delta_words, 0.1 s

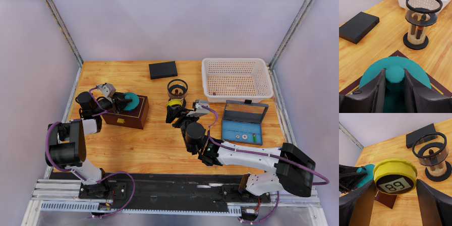R 16 721 445, -22 2 97, 85 48 19, 58. L -204 816 560, 81 6 59, 59 0 -81, 24. Camera 976, -1 86 50, 100 2 0

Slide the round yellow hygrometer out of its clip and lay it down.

R right 0 close 41 L left 1 down 14 away 1 tipnear 1 ccw 1 tipleft 1 close 24
